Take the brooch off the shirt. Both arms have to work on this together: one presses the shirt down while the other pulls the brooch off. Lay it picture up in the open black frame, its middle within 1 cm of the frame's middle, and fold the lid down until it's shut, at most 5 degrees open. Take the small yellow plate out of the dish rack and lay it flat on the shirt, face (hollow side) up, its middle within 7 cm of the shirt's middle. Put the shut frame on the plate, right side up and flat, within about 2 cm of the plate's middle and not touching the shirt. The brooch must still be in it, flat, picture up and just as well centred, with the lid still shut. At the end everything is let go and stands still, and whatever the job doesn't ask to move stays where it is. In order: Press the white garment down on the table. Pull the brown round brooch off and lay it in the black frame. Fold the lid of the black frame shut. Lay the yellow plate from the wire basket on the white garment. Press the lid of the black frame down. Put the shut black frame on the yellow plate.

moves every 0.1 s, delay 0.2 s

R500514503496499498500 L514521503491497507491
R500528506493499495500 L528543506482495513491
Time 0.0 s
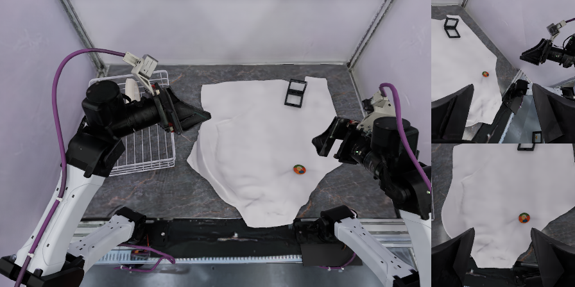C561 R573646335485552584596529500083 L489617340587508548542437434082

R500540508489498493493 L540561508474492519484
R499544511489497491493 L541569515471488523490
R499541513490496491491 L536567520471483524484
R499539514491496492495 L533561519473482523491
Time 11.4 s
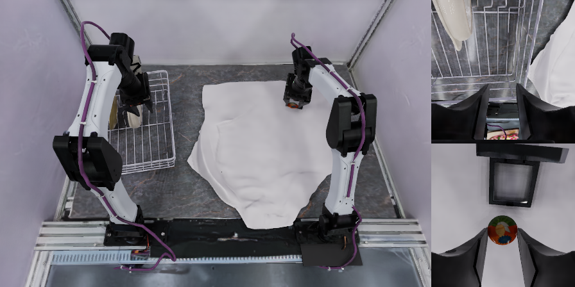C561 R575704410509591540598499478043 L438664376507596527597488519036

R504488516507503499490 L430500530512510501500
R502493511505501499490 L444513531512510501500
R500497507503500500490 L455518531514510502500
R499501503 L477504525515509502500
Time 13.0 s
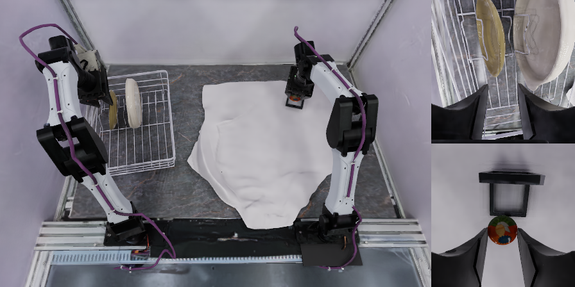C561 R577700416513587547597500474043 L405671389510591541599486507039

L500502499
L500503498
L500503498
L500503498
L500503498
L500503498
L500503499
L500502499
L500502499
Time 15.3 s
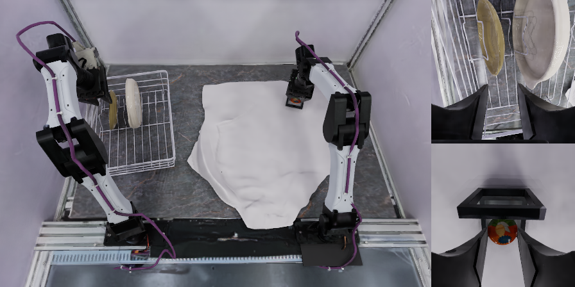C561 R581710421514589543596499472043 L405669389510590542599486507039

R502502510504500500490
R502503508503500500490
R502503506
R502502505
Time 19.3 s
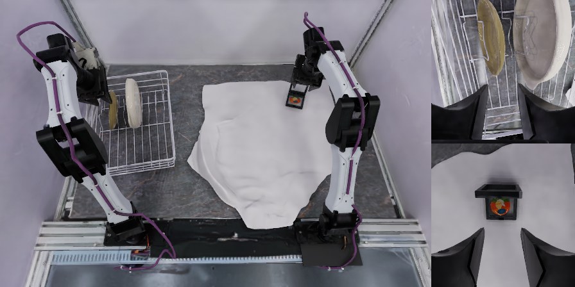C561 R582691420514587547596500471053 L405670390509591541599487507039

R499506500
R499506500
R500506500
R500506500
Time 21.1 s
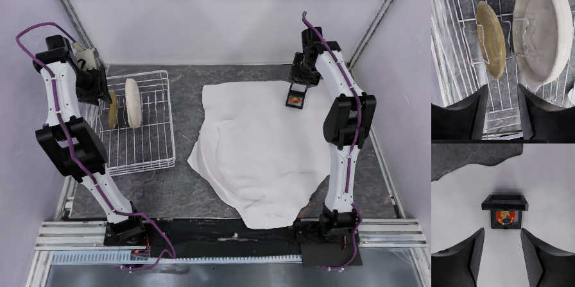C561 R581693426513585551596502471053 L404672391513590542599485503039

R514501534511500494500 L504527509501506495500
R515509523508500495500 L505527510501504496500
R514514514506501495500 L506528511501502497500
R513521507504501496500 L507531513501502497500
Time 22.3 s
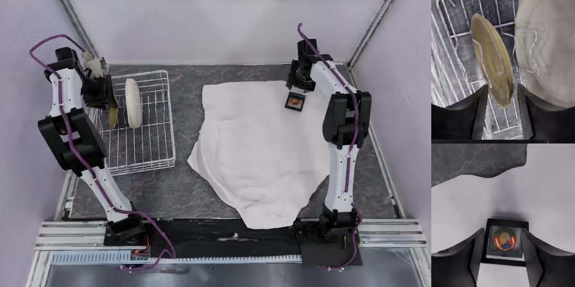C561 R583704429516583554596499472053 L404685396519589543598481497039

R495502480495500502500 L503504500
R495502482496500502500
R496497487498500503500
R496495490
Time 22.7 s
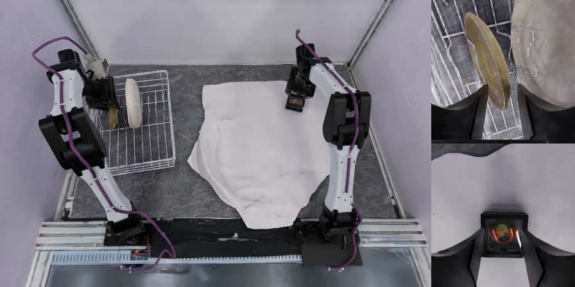C561 R582709423516587547596498472053 L406687396521588542598478496039

R497498492
R497500492
R497503491
R496505490
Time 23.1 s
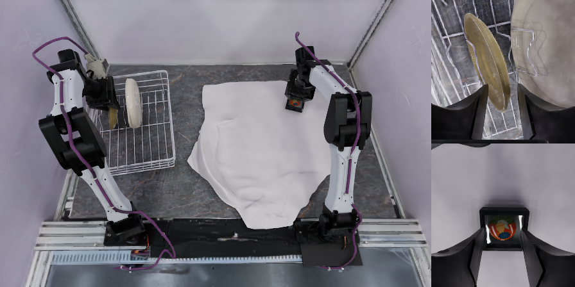C561 R582710422515587547596499472053 L406687396521588542598478496039

R496505490
R496506490497500501500
R496505490496500501500
R496505490496500501500
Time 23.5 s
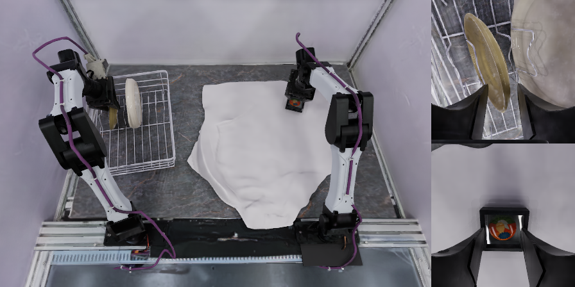C561 R582710421515586549596499472053 L406687396521588542598478496039

R496506490496500501500
R496505490496500501500
R497505490496500501500
R497505491496500501500
R499505492496500501500
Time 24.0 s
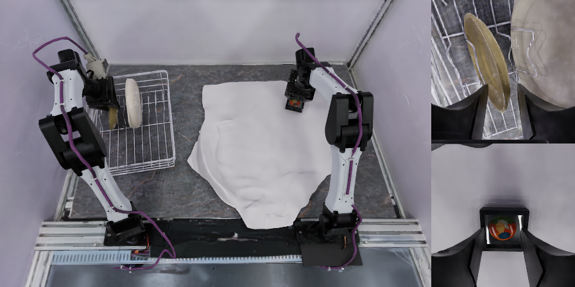C561 R581710421515586549596499472053 L406687396521588542598478496039

R500505492496500501500
R500505493497500501500
R500504495
R500504495
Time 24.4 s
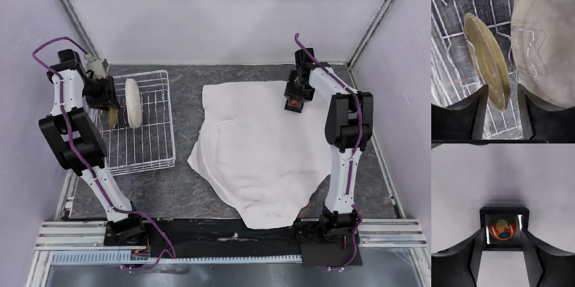C561 R581710421515586549596500471053 L406687396521588542598478496039

R501504496
R501504497
R501504497
R501504497 L500500499500500500461
R501504497 L500500499500500500461
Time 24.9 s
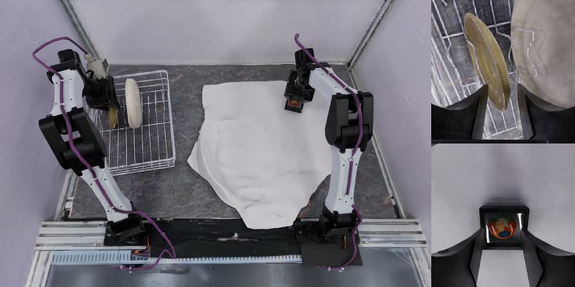C561 R581710420515586549596500471053 L406687396521588542598478496039

R501504497 L500499500500500500474
R500504497 L500500500500500501492
R501504497 L500500500500500500492
R501504497 L499500499500500500492
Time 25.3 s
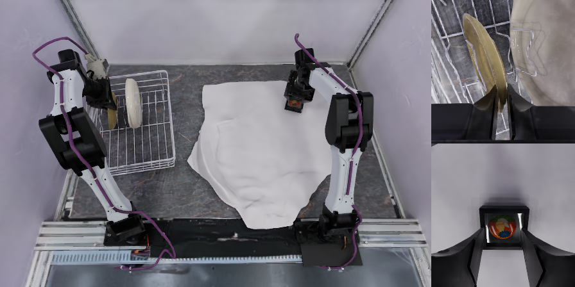C561 R581710420515586549596500471053 L406687396522588542597478496009

R500497497498500500520 L501492500
R500490497498500500520 L504484500
R502489496491500501522 L506476501
R505489497486501502508 L506468501
R506490504486501502508 L508456503
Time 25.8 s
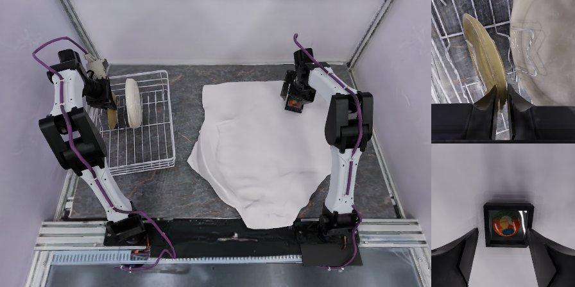C561 R579710420513587548596501472072 L406687396522588542597478496009

R506494505487500502500 L509448506
R509498501490500501500 L508453505
R511500501494501500500 L508457502
R512500504 L508464499
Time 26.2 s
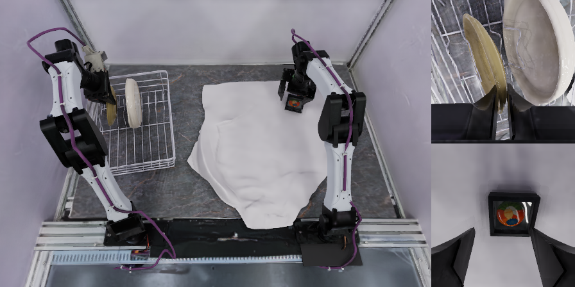C561 R577708417509594533596500473082 L408679396522589540597477496009

R511498510504501499500 L507467499
R510497517507501499500 L506468500
R510498518507501499500 L505474499
R510500520508501499500 L503481499
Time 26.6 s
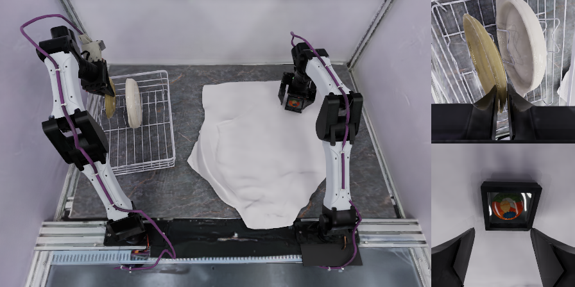C561 R577710413508597522596498473082 L410668397522589540597477496009

R510502521508501499500 L502487499
R510505521508501499500 L501489501
R510507521509501499500 L500489503503500502492
R510510521509501499500 L500487504504500502492
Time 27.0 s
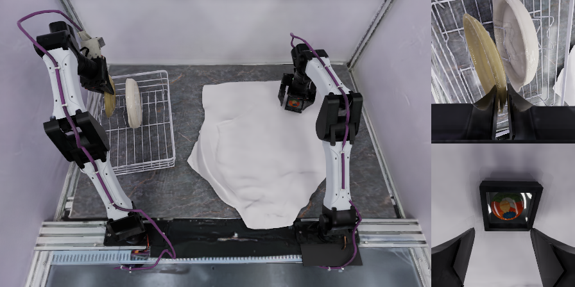C561 R577711412508597521596498473082 L411666396523589539597476497009

R510513521508501499500 L500488504504500502492
R510514521507501499500 L500492503503500502492
R510514521507501499500 L500496501
R510514521507501499500 L500498500
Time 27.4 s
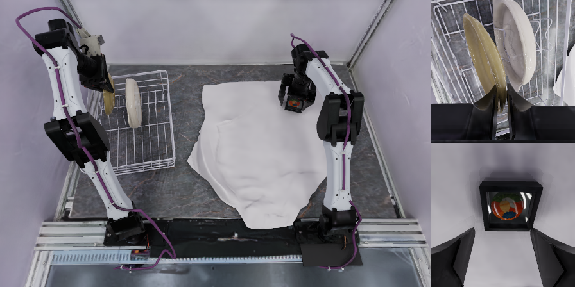C561 R577711412508597523596499473082 L411664397522589540597478496009

R510514521507501499500 L499498500
R510514521507501499500 L499498500
R510514521506501499500 L500497500
R510514521506501499500 L500497500
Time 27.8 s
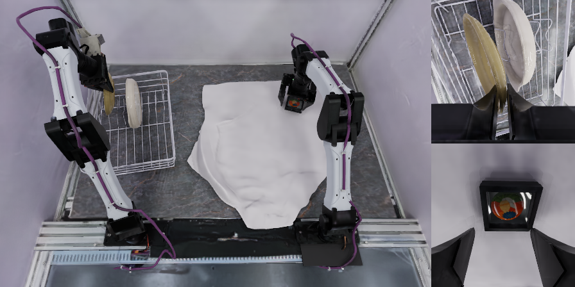C561 R577711412508597523596499473082 L411663397521589541598478497009

R510514521506501499500 L500497501
R510514521506501499500 L500498501
R510514521506501498500 L500498501
R510514521506501498500 L500498501
R510514521506501499500 L500498501
R510514521506501499500 L500498500
R510514521506501499500 L500498500
R510514521506501499500 L500498500
R510514521506501499500
R510514521506501498500
R510514521506501499500
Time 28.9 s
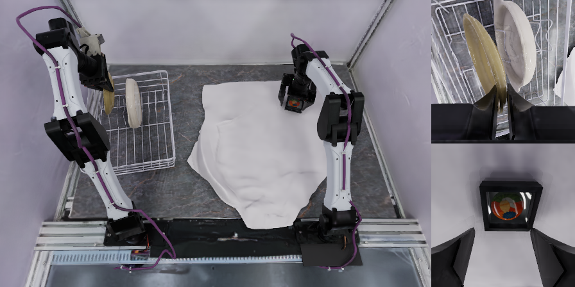C561 R577711412508597523596499473082 L411663397521589541598479496009

R510514521506501499500
R510514521506501499500
R510514521506501499500
R510514521506501499500
R510514521506501498500 L500502500
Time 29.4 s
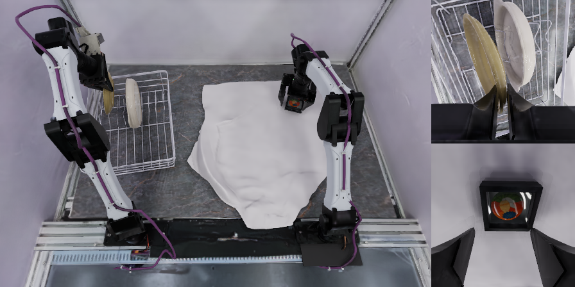C561 R577711412508597523596499473082 L411662397521588542598479496009

R510514521506501498500 L500503500
R510514521506501499500 L500503500
R510514521506501499500 L500503500
R505505510503500499500 L501490495504508504492
R500496500500500500500 L503477491509517509492
R500491500 L504465487514525513492
R502486501 L506454485518530516492
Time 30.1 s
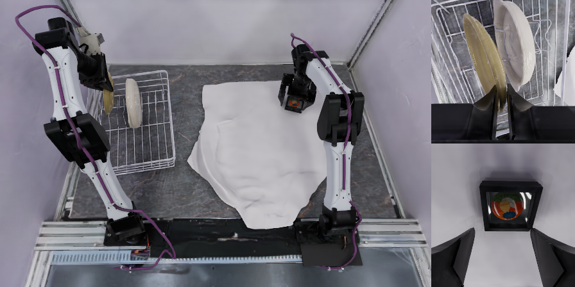C561 R577711412508597523596499473082 L411662397521588542598480495009

R506482506 L508454485519533516492
R507478516506501499500 L511460486518534516492
R509482526510501499500 L516471488517535515492
R512490528511501498500 L520478490516535515492
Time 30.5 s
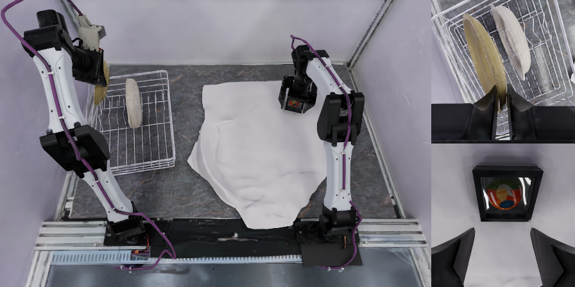C561 R576709409507598517596498472082 L412649392519583552595497470009

R515497529510501498500 L539483492518537516492
R515498532511501498500 L555482496521539518492
R514497532512501498500 L575489500524540519492
R514495529511501498500 L585493504526540519492
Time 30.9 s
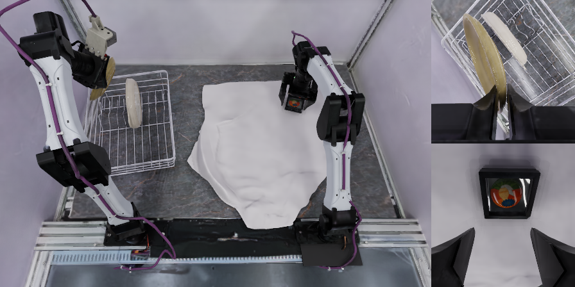C561 R576707410506598519596499472082 L419643385524580555581515444009

R513492528511500498500 L584501509527537519492
R512492526511500498500 L580506513528534519492
R511492526511500498500 L576512518528530519492
R511493525510500498500 L575514519528528518492
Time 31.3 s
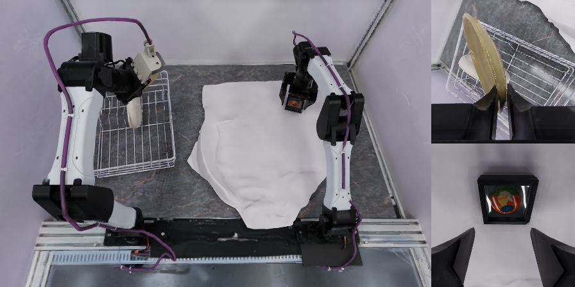C561 R577708411506598520596499471082 L444643377536574556552534422009

R511493523509500498500 L575518520527524516492
R509494518507499498500 L575519520526520513492
R506498510504499497500 L574524520525517511492
R502501503501499498500 L573526520524515509492
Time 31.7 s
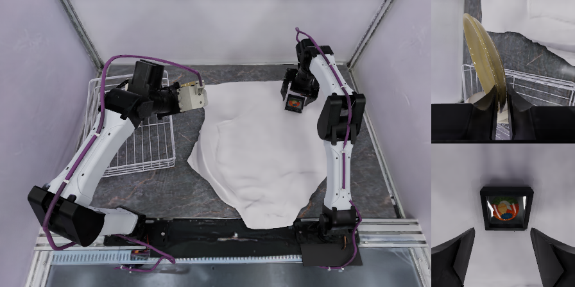C561 R579707416506596526596502470082 L474655372546570554512555418009

L574531521523515508492
R499501498 L576536521522515508492
R499500498 L578539519521515508492
R499499498 L580537517522515507492
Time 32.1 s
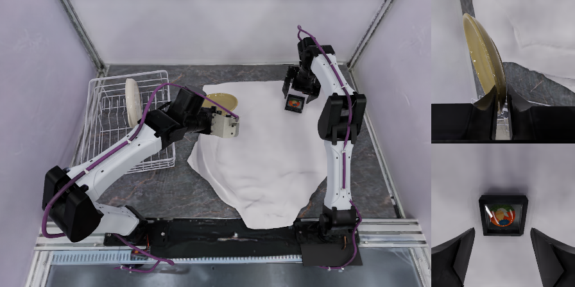C561 R580706418508595529596501471082 L496668369552567553489567426009

R499499498 L581535516522516506492
L581535514522516505492
L570537514520514504492
L560537515519511503492
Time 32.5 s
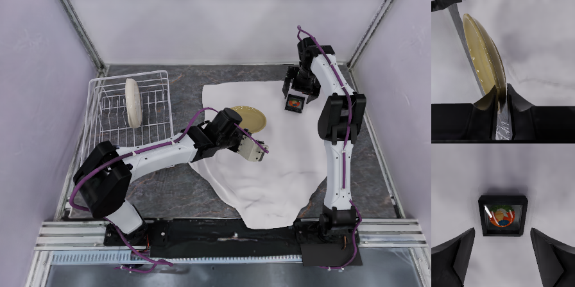C561 R580707418508595529596500471082 L520685366555567550468572439009

L541533518516506499492
L527529520514502496492
L517519520512500494492
L511516517510499494492
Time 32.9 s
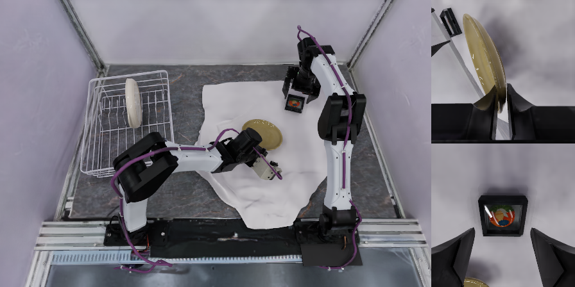C561 R580707418508595529596500471082 L533702364556568547454573449009

L508515514508498496492
L506514513507498497492
L505510511506498497492
L502508509505499499492
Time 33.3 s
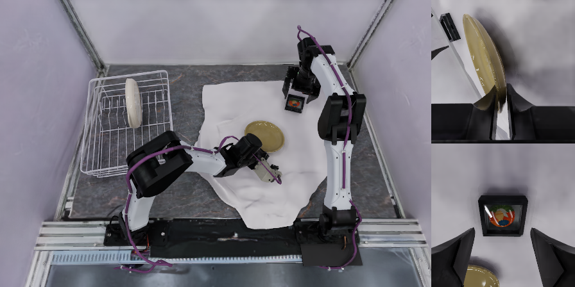C561 R580707418508595529596500471082 L537709366559563550457577454009

L501507508504499500492
L501507508504499500492
L501507508504499500492
L501507508504499500492
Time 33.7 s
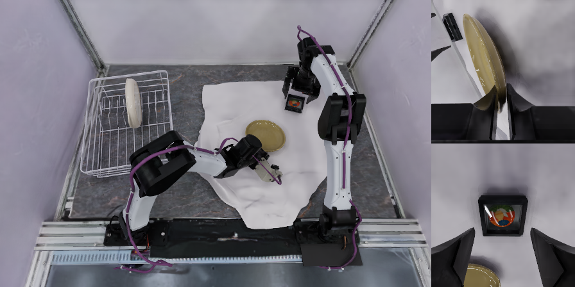C561 R580707418508596528596500471082 L537710367561561551458579455009

L500506506503499500492
L499505504
L498504501
L498503500
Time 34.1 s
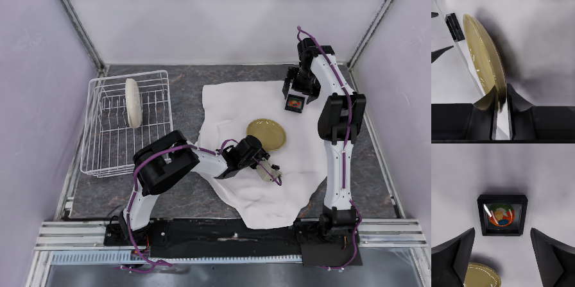C561 R581707418508596528596500471082 L538711368561559553459581457009

L498503499
L498503499
L498503499
L498503499
L498503499
L498503499
L498503499
L498503499
L498503499
L498503499
L498503499
L498503499
L498503499
L498502499
L498502499
R499503501 L499501500499500501514
R499506501 L500499501499500501514
R500510501 L493496494499500501518
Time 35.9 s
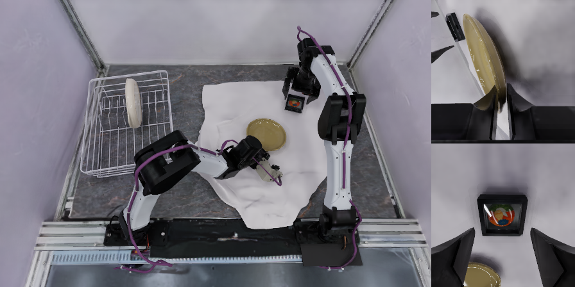C561 R581707417508596528596500471082 L538711368561558554460581458009

R500510504 L488490488500500500506
R500510506503500500500 L483484483501500499509
R499510508504500500500 L480481478500500499506
R499510508504500500500 L479471479500501497506
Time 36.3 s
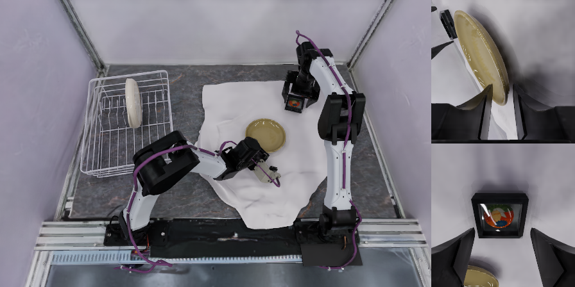C561 R581711416509597525596499471082 L535712367559560554457580457027

R499510509504500500500 L480462479500501496500
R499507509505500500500 L486460485501501495500
R500503509504500500500 L487455487501501495500
R500500508504500500500 L484458487500501496500
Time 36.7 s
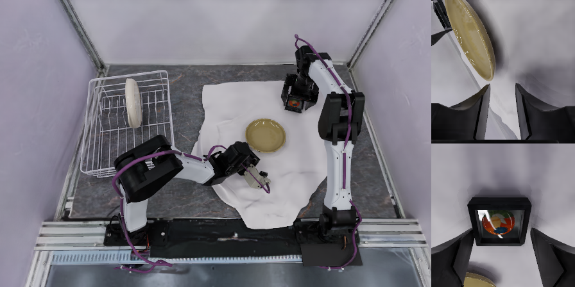C561 R581714415509597525596499471082 L526710362557562554455578457033

R500498508504500500500 L480464485
R500499508503500500500 L477462484
R500499507 L479462484
R500498506 L478467485
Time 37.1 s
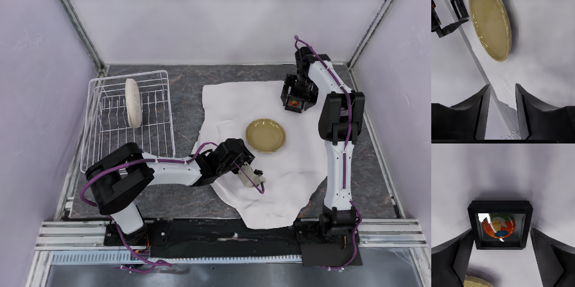C561 R581715416508596526596499471082 L521698359559559555458580458033

R500499505 L483477489
R500499505 L485483491
R500499504 L486488492497501501500
R500499503 L487487491497502500500
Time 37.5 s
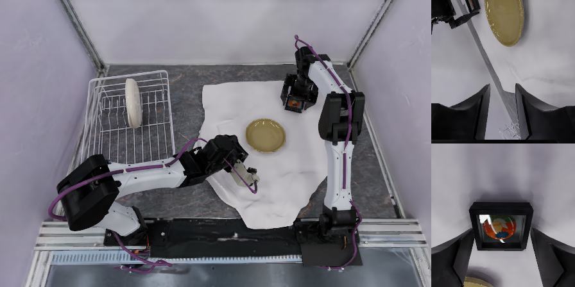C561 R581715417508596527596500471082 L514685355560557556460582459033

L489484492
R501502500 L492484493
R501503499 L495487493499503499500
R501504498 L496489493499503499500
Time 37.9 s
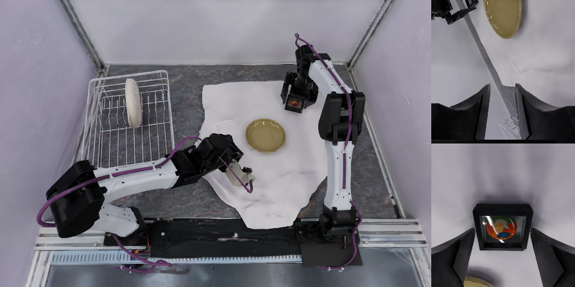C561 R580714418508595529596500471082 L510682354558559556459581458033

R500503499 L497488494499503498500
R500504498 L497486494499503498500
R500503498 L498486495499503497500
R501504498 L500489496499503498500
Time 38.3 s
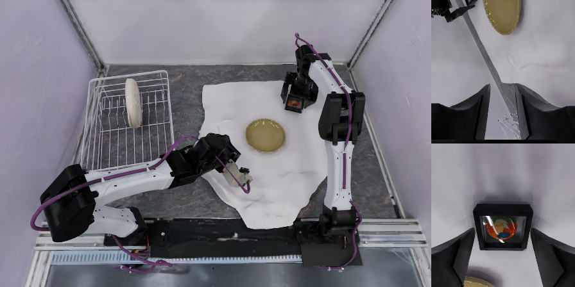C561 R580714418508595529596501471082 L508681353557560556458580457033

R501504498 L502490497500503497500
R501504498 L504490498500503497500
R501504498 L505490498500503497500
R501504498 L505489498500503497500
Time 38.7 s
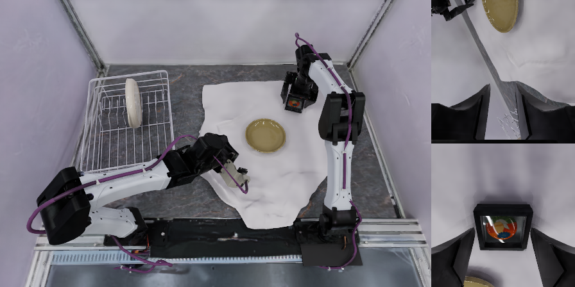C561 R580714418508595529596501471082 L506680352557561556458579457033

R500503498 L504489499500503497500
R500503498 L504490500501502497500
R500503498 L504491501501501497500
R501503498 L504493502
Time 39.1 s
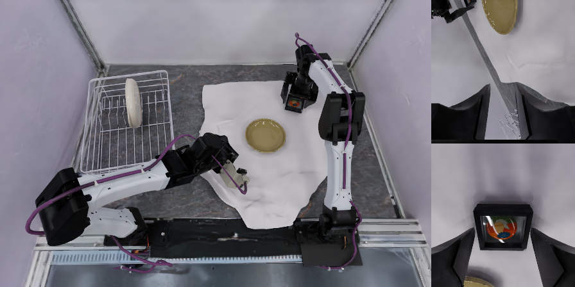C561 R580714418508595529596501471082 L506680352558561554457579456033

R501503498 L504494502
R501503498 L503495502
R500503498 L502497501
R500503498
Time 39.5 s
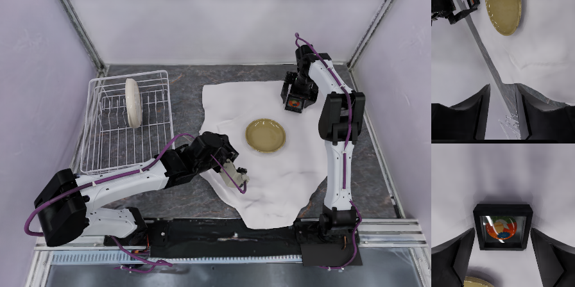C561 R580714418508595529596500471082 L507678352560560554459580457033

R500503498
R500502499
R500502499
hold
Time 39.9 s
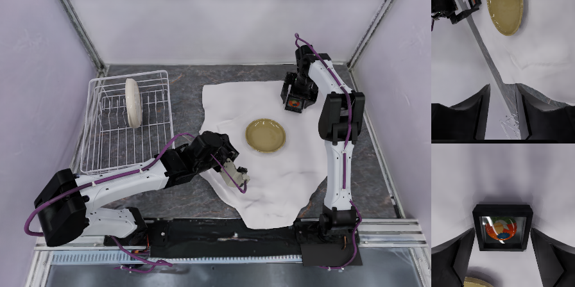C561 R581714418508595529596500471082 L507678352560559554459580457033

hold
hold
hold
R500499500500500500468
R500499500501500500468
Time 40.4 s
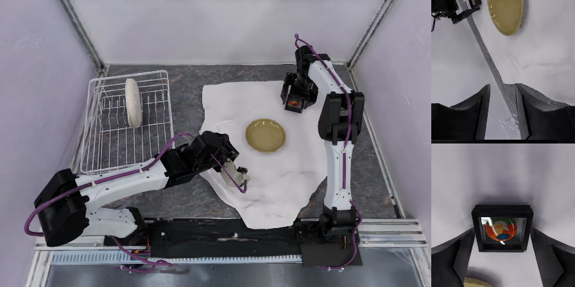C561 R581715418509596528596500471082 L507678352560559554459581457033

R500499500501500500476
R500499500501500500482
R500499500501500500482
R500499500501500500482
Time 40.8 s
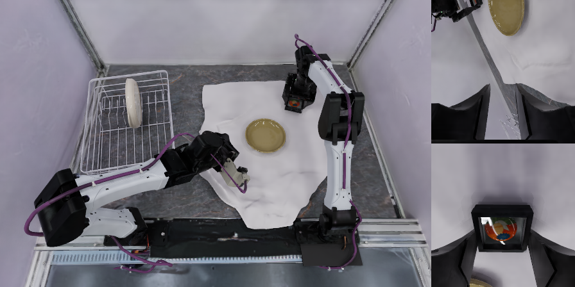C561 R581715418509596528596500471069 L507678352560559554459581458033

R499485499
R498471498
R488468485
R478466475
R468471465
R460468464505500501490
R458466471509501502490
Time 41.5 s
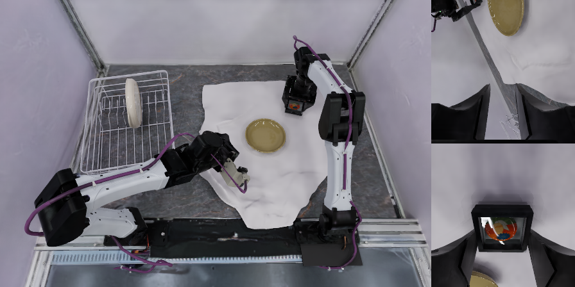C561 R579714411510597522596497471069 L507678352560559554459581458033

R460469475511502502490
R463474474510503502490
R463477472509504503490
R461478470507504503490
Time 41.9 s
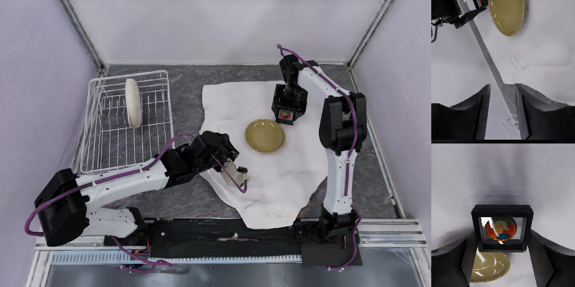C561 R566710398510597522597496474069 L507678352560559554459581458033

R460479468507503503490
R461479468507503503490
R463480467507504503490
R474480481507504503490
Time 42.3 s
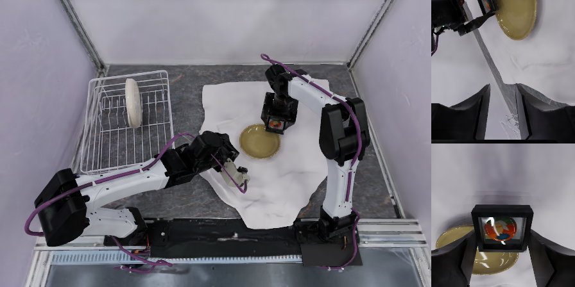C561 R555708386510597523597496475069 L507678352560559554459581458033

R485482494507505503490
R495485504507505503490
R500487506506504502490
R500487506505503502490
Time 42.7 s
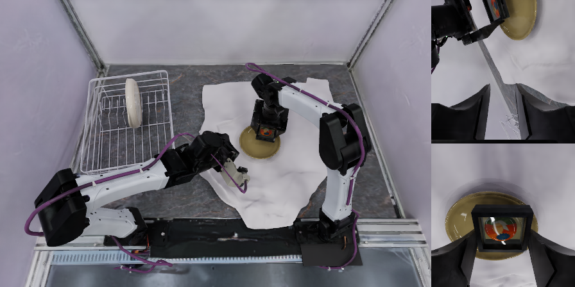C561 R546706378510597524597497475069 L507678352560559554459581458033

R500485507505503502490
R500486507505502502490
R500488506504502502490
R499493505503501501490
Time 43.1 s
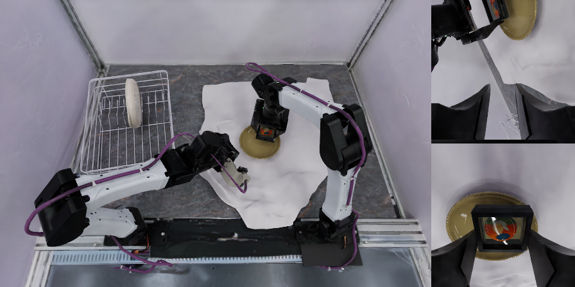C561 R546705378510596526596497473069 L507678352560559554459581458033

R499497503
R498500502
R498501502
R498501501
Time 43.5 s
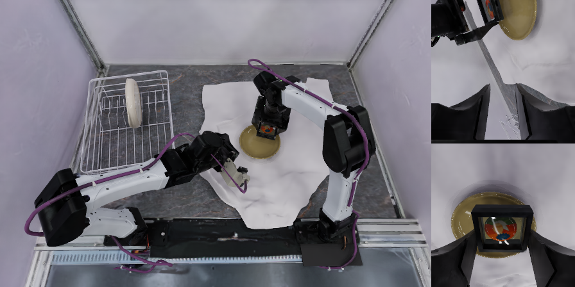C561 R547703379509595529596499471069 L507678352560559554459581458033

R498501501
R498501501
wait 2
R500502500
R500503499
R500503499
R500503499
R501503499
R501502499
R500502499
R500502499
R495505492
R490508486
R485511480
R483513474
